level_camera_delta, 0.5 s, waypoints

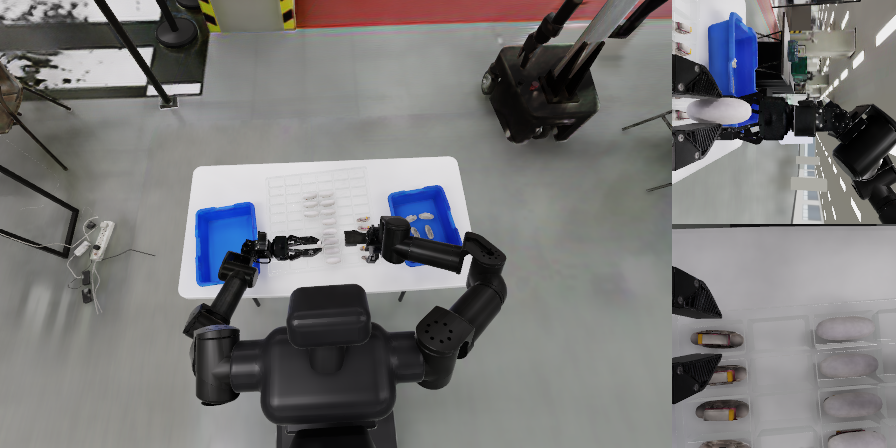R 125 1266 372, -13 99 -1, -3 0 100, 32. L -66 1163 375, 100 0 6, 6 0 -100, 22. Camera 1328, 0 93 37, 100 0 0

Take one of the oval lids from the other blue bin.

R502511501500501486501 L500500500500500500478
